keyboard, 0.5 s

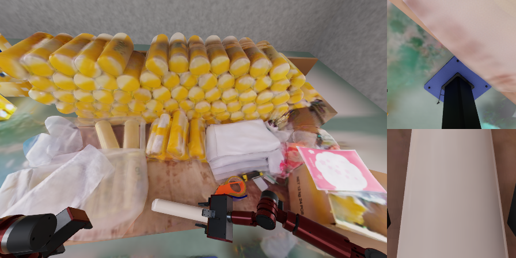R 77 704 68, -66 74 12, 18 0 98, 69. L -368 619 -6, 1 100 0, 69 -1 72, 78. Camera 740, 5 79 61, 100 -6 0

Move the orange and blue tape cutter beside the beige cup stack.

R> d6 r25 s1 l1 x9 L> x1
